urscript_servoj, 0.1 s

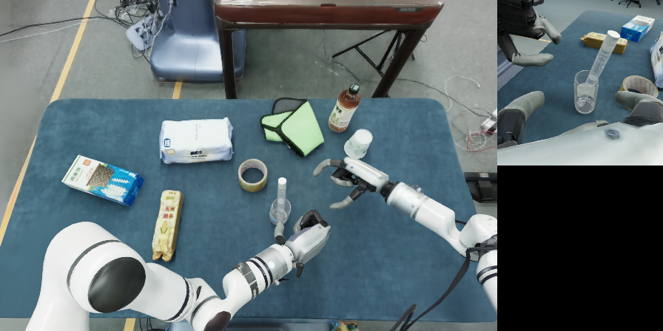R joints 28 -87 60 -46 -10 -48 -54, 448 -218 183, -32 86 -40, 94 35 1, 81, tips -6 80 139, -10 149 145, -19 82 91, -37 86 78, -52 84 64. L joints -117 -93 0 -100 11 54 105, 365 -131 188, 71 20 -68, 25 -97 -2, 44, tips -32 88 125, -30 125 156, -7 82 92, 3 93 75, 22 93 73. Camera 201 -33 895, 41 1 -91, 0 -100 -1
servoj([0.4807, -1.5202, 1.0524, -0.8029, -0.1818, -0.8418, -0.9360]) # right
rq_move(55) # right
set_thumb([-0.006, 0.080, 0.139]) # right
set_index([-0.010, 0.149, 0.145]) # right
set_middle([-0.019, 0.082, 0.091]) # right
set_ring([-0.037, 0.086, 0.078]) # right
set_little([-0.052, 0.084, 0.064]) # right
servoj([-2.0346, -1.6217, 0.0002, -1.7534, 0.1869, 0.9454, 1.8401]) # left
rq_move(135) # left
set_thumb([-0.032, 0.088, 0.125]) # left
set_index([-0.030, 0.125, 0.156]) # left
set_middle([-0.007, 0.082, 0.092]) # left
set_ring([0.003, 0.093, 0.075]) # left
set_little([0.022, 0.093, 0.073]) # left

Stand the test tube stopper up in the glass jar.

halt
